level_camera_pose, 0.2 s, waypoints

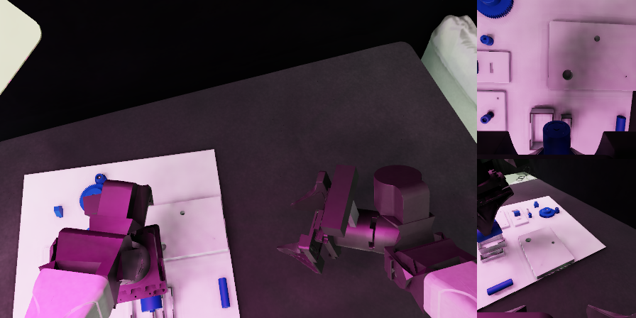R 93 661 217, -86 42 30, 33 0 94, 73. L -136 680 119, 0 98 21, 98 -4 19, 29. Camera 769, 1 89 46, 100 -1 0
R523665304414542530533500594073 L466670280500598521598496519029

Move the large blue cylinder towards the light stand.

R523665304414542531533500594074 L462671278500598519599497516000
